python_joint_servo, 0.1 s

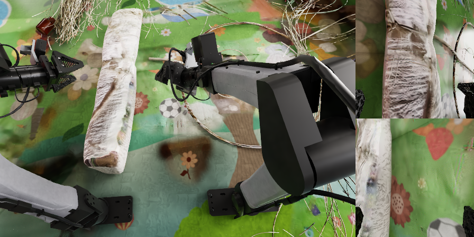R joints 13 103 55 -4 -36 34, 384 -18 75, 35 68 -64, 1 -69 -72, 93. L joints 28 111 80 -43 53 7, 417 278 123, 50 -63 -59, -1 -69 73, 94. Camera 53 -42 579, 36 0 -93, -7 -100 -3
right.servo_j([0.232, 1.798, 0.965, -0.074, -0.628, 0.598])
right.gripper.move(0.093)
left.servo_j([0.483, 1.941, 1.392, -0.758, 0.919, 0.127])
left.gripper.move(0.094)

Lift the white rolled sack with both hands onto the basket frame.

right.servo_j([0.348, 1.778, 0.915, 0.259, -0.508, 0.890])
right.gripper.move(0.094)
left.servo_j([0.494, 2.033, 1.375, -0.686, 1.047, 0.104])
